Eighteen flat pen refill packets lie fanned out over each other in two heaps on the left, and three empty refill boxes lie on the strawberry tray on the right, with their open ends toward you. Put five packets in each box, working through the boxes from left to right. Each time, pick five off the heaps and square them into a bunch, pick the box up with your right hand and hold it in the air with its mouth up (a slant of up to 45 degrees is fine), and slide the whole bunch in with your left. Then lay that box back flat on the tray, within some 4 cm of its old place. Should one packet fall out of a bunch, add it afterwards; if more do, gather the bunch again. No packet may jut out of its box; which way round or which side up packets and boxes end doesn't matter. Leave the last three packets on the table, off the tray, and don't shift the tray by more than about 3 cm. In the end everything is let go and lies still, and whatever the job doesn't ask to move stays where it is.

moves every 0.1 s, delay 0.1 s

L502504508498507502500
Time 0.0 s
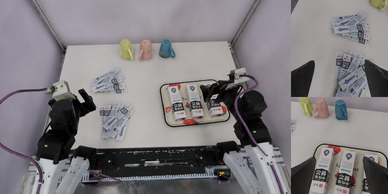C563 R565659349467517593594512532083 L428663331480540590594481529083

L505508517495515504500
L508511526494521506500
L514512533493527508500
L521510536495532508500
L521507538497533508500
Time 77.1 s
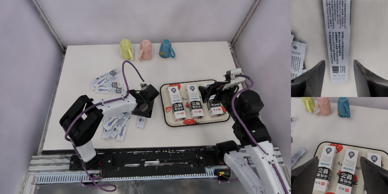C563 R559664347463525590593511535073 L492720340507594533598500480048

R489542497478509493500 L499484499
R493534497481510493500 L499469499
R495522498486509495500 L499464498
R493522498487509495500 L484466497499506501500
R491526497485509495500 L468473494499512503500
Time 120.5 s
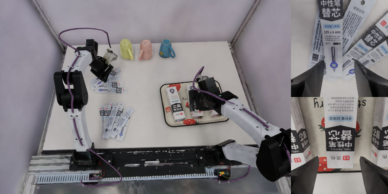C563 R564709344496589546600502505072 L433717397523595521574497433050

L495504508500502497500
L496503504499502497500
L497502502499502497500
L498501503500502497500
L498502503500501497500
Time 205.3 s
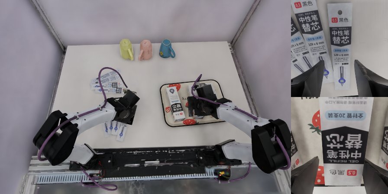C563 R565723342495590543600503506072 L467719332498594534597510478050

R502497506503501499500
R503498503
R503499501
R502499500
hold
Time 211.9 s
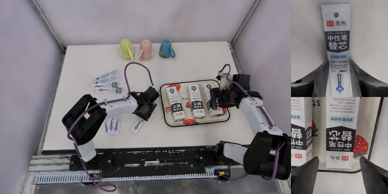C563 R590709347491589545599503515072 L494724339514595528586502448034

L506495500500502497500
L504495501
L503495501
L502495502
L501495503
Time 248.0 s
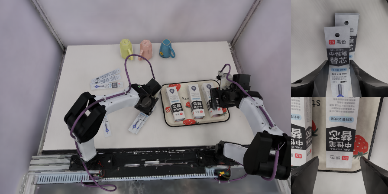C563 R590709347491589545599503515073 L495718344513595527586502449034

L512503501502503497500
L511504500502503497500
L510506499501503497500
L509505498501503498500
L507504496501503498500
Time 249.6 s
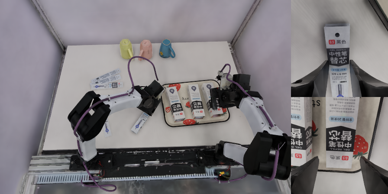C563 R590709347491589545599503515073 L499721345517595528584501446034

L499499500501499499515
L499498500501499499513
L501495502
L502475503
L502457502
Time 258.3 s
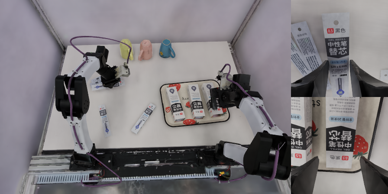C563 R590709347491589545599503515073 L452713381533594510522503402034

L529481474501479500500
L529481475503479500500
L531481477504478500500
L532482476504478500500
L533483477504478500500
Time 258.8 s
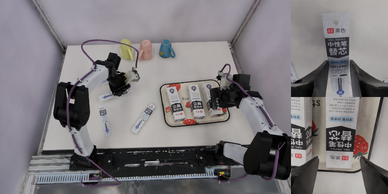C563 R590709347491589545599503515073 L464712368529595513539500408034

L533485477504478499500
R500501499500503500500 L532486476504477499500
R501501498500506500500 L532487476504477499500
R501503498500506500500 L532488477504477499500
R502505498500505500500 L532489478504477498500
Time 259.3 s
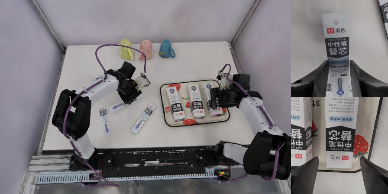C563 R590709347492589545599503512073 L477712355525595516556500417034

R501509498501503500500 L531491479504476498500
R501512498 L531491479505476498500
R501515499 L531493480505476498500
R501514500 L530493482505477497500
R501511502 L521492491505481497500
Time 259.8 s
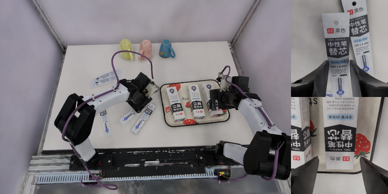C563 R590712346492589545599503511073 L489714343520596519571499430034

R501513501 L517495495506482497500
R501515501 L515499498506483497500
R501516500 L515502497505485498500
R501513500 L514500499505488498500
R501512501 L511501504505491498500
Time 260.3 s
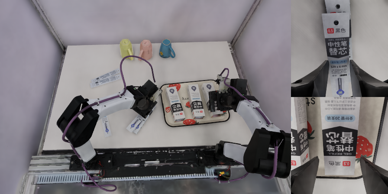C563 R590716346492589545599503511073 L494715339519596523580499440034

R501512501 L507505507504493499500
R501513499 L506507507504495500500
R501513499 L506507507504496500500
R501512499 L506506508504497499500
R501512500 L507505508504497499500
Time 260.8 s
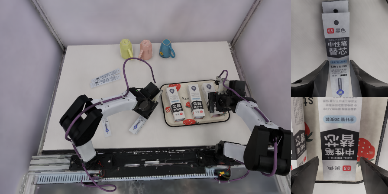C563 R590719347492588546599503511073 L495719339518595524583499444034

R501511499 L507504508504497499500
R501509499 L506502507504497499500
R501506499 L505499506504497499500
R501505499 L504497506504498500500
R501505498 L504496506504498500500
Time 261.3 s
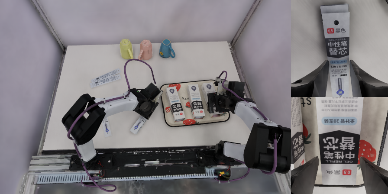C563 R590720347492588547599503511073 L496721340518595524583498444034

R501505498 L504496506504498500500
R500505498 L504496506504498500500
R500503499 L504496505503498500500
L504497505503498499500
L504497504
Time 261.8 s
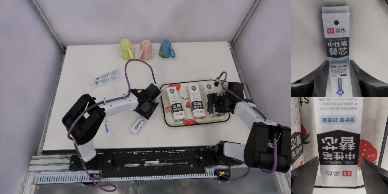C563 R590722346493589546600503509073 L496721340517595526584500445034

L504497504
L503497502
L502498501
L502498501
L502498501
L502498501
L501498501
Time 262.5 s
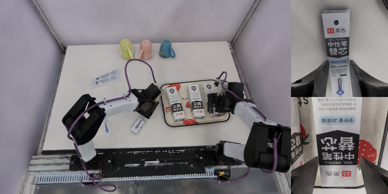C563 R590722347493588546600503509073 L496720341517594528584500446034

hold
hold
hold
L500500500499501500526
L500500499499501500526
L500500499500501500521
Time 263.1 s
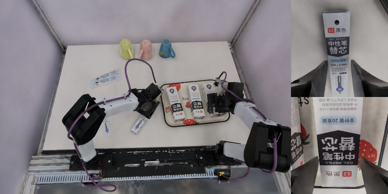C563 R590722347493588546600503509073 L497720341518594528584500446058

hold
L498501499
L498501499
L498501499
L498501499
L498501499
L498501499
L498501499
L499501499
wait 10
L505496508495499503500
L511493517490499507500
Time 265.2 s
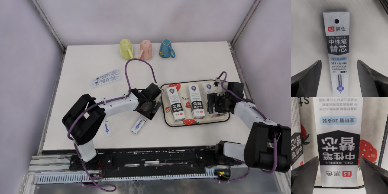C563 R590722347493588546600503509073 L497720341517594528584501446059

L519495528486499510500
L519499530485499511500
L505503518486499511500
L497508508485499512500
L495508503485500511500
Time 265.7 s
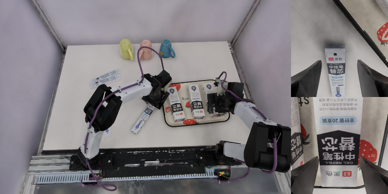C563 R590722347493588546600503509073 L506720353509598517584501446059

L500508506486500510500
L497508504488499508500
L492508498491499506500
L490507495493500504500
L491503496495500503500
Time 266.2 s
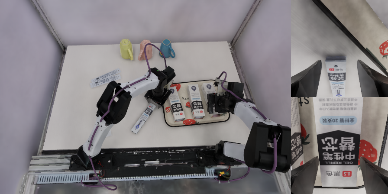C563 R590722346493588546600503509073 L508723356503600508584501447059

L493506497496500503500
L493508498497499502500
L493509498497499502500
L493511497496499503500
L494511498497499502500
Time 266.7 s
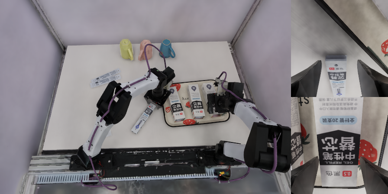C563 R590722346493589546600503509073 L507724355503600507584501446059

L495511499497499502500
L495511499497499502500
L495510500497499502500
L495510500
L496508500
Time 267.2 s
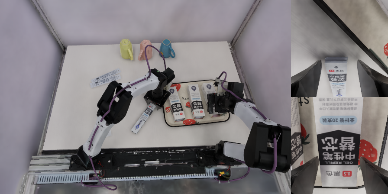C563 R590722346493589546600503509073 L507725355502600506584502446059

L496507500
L496506501
L496506501
L496506501
L497504500
L498504500
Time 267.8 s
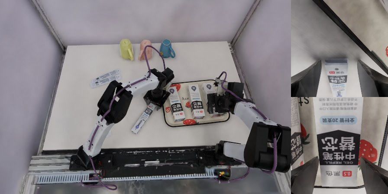C563 R590722346493589546600503509073 L507726355502600504585500447059

L497504500
R500500500500500500474 L497504501500500501466
R500500500500500500474 L497504500500500501466
R500500500500500500481 L498504500500500501475
R500500500500500500493 L498504500500500501492
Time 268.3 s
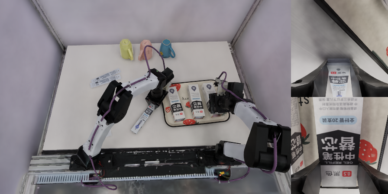C563 R590722346493589546600503509054 L506726355502600504585500447034

R500500500500500500493 L498504500500500501492
R500500500500500500493 L498504500500500501492
L498504500
L498504500
L498504500
L498504500
L498504500
L498504500
L498504500
L498504500
R500477500 L497486499507500497490
R500455500 L497469498514500492490
R495440499494504504490 L496457497520500487490
R491434502490508507490 L499446499524500484490
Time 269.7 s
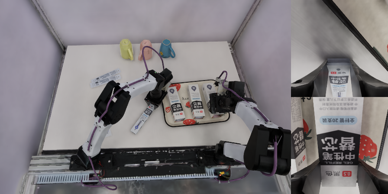C563 R590714346493589545600503509054 L503724352504600508585501447034

R481444497482512512490 L508439508529500479490
R472458488475514515490 L514438510531500478490
R464466483472515516490 L513443507531500478490
R459467482473516517504 L511447504530500479490
R454466484474517517500 L507449502530499479490
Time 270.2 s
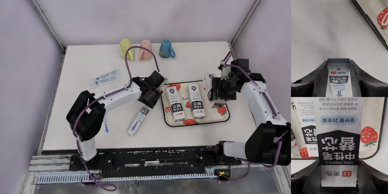C563 R581695348486595527599515495054 L501708350523591535584500446034

R451466486474517517490 L506447502530499478490
R450469487475517516490 L506448501530499478490
R450472488476517515490 L505450500529499478490
R460477488480515512504 L507457502525499481490
R460478490481514512500 L504459500524499482490
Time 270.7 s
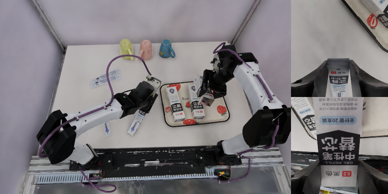C563 R564685346475597505593526475054 L498697345537573558584500446034

R459478493481514512490 L502459497525499481490
R462479495483512511490 L501463495522499483490
R459479497482513512490 L498458492523499482490
R457479497481514513504 L496455490524498482490
R462481497483512512500 L496460492521498483490
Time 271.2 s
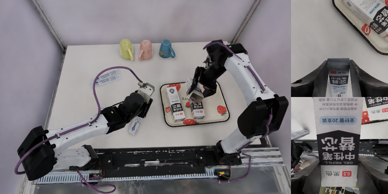C563 R551679346465593492586529459054 L495691340547553571584500445034

R461481498483512512490 L494452489522498483490
R461481499482512512490 L493447490522497482490
R463481501483512511490 L493448489520498484490
R464483502483511512504 L495442494516500486490
R466484502483512512500 L498439502511502489490
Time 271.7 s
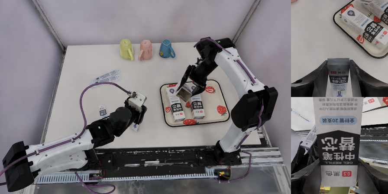C563 R538675346454586480578529444054 L492678333554530579583500444034

R466483504482512512490 L501438504507504492490
R467483506482512512490 L505433504506507493490
R467484507482511512490 L505433502505509494490
R469485507482511512504 L505438500504510495490
R477486505486509510500 L504455497502509497490
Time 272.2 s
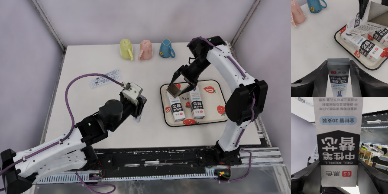C563 R527674349443577472568525431054 L492659336559522578580499440034

R478486506486509510490 L505457498502509497490
R479486509486509511490 L506457499502510498490
R476487512485510512490 L506447501502510497490
R479489510488508511504 L506451500503509496490
R480489511488508511500 L506450499503510495490
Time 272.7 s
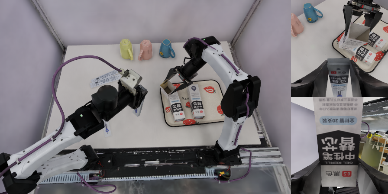C563 R521673351435568467559518421054 L494644339565521573575498434034

R480488513488508512490 L507453500503510496490
R479489515486509513490 L508447503503511497490
R482490514488508511490 L507452500504509496490
R482490515488508511504 L508451500504510496490
R482489515487508512500 L508453500503511496490
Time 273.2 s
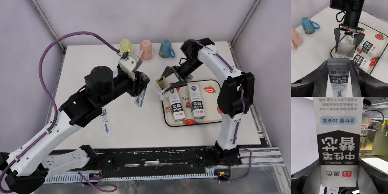C563 R516673355427559465551512415054 L496631342571520567569497428034

R481490518485509513490 L509446505504511496490
R484490515488508512490 L507454502504509496490
R485490516487508512490 L509456500504510496490
R484489517487509513504 L510456502503511496490
R484492518484510514500 L511449508504511496490
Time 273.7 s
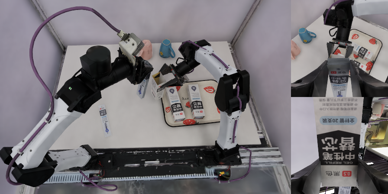C563 R511673360419548466542506409054 L500618347577519561562496422034

R487494514486507511490 L514449513504512496490
R491495508489505509490 L516453512504513496490
R494495504492502507490 L516459510504513496490
R496494502494502506504 L519469514504513497490
R497494500494501505500 L520478515503513497490
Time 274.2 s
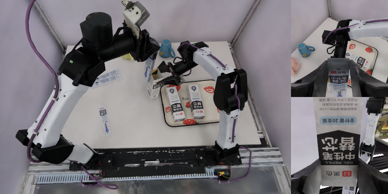C563 R508673363415541468536502407054 L506605358584516552554496416034

R498495500494501504490 L519481516504512497490
R498496499495500504490 L513485509503509497490
R499498499496500502490 L508491501504508497490
R499499499497500501504 L504493494505508496490
L502493493506507495490
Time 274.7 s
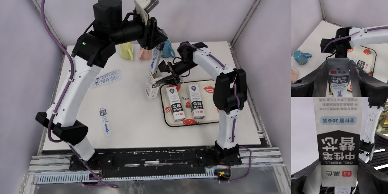C563 R508672364413536467535499406054 L512607366588517544546494411034

R500499499499500500490 L501492495507506495490
L500484494509505494490
L499475492511505492490
R501500500500500499504 L499474491511505492490
L498476491510505493490
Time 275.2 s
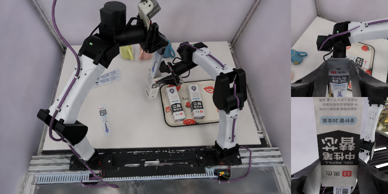C563 R508671363413535466535498406054 L514614368590519540542492410034

R500500500501500499490 L498476491510504493490
L497474490510504493490
L496473490509503494490
R500500501502500500504 L496472489509502494490
L495472490509502494490
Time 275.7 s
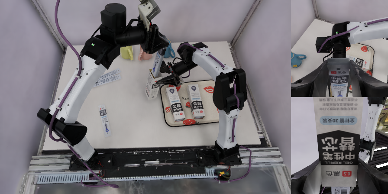C563 R508671363413535466535497406054 L514615369591517538539492408034

R500500501501500500490 L496472489508502494490
L496472489508502495490
L496474490507501495490
R500500501501500500504 L497480492506501496490
L499488496504500498490
